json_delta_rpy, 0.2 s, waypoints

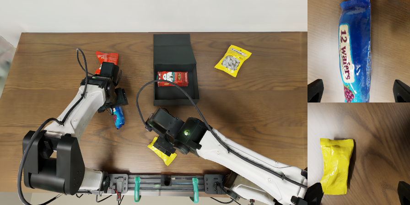R 174 0 125, 14 19 -97, 85 -52 2, 77. L 317 219 83, 14 7 -99, 32 -95 -2, 73. Camera 68 35 794, 34 2 -94, 1 -100 -2

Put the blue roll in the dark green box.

{"right": {"position": {"x": -33.6, "y": 3.1, "z": -12.5}, "rotation": {"roll": -0.1, "pitch": 0.9, "yaw": -8.4}, "grip": 0.86}, "left": {"position": {"x": -7.6, "y": 3.1, "z": -13.8}, "rotation": {"roll": -0.9, "pitch": 0.0, "yaw": 1.5}, "grip": 0.82}}
